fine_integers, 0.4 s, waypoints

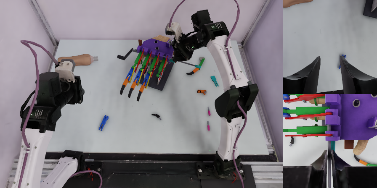R 432 -110 247, 24 66 -72, 93 -36 -2, 6. L 244 283 276, 84 -11 -54, -11 -99 2, 36. Camera -174 18 958, 51 2 -86, 2 -100 -1
43207,-11024,24721,-21147,-14479,-8451,556,24368,28343,27650,26889,-1344,14698,3618

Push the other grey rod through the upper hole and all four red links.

43455,-10389,24720,-21146,-14471,-8459,0,24351,28349,27623,26901,-1346,14682,3598
